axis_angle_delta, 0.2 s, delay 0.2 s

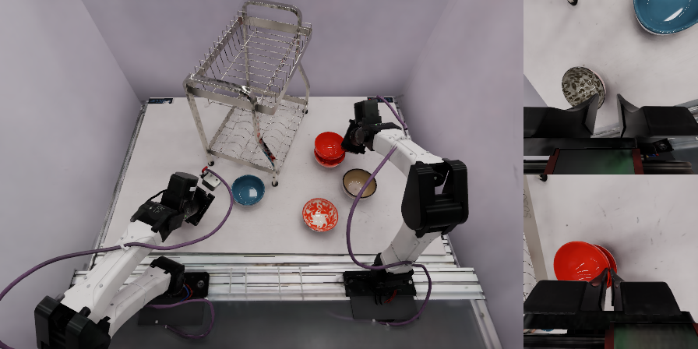R 440 -259 92, 60 -3 -80, -33 -92 -21, 5. L 211 251 94, 58 -9 -81, -51 -82 -27, 37. Camera -123 24 856, 51 2 -86, 0 -100 -3

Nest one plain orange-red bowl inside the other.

right position: -0.7 -0.1 -1.9; rotation: -0.05 1.00 -0.01 2.2; gripper: 0.0
left position: 0.7 0.5 0.4; rotation: 0.51 -0.78 0.35 2.7; gripper: 3.6
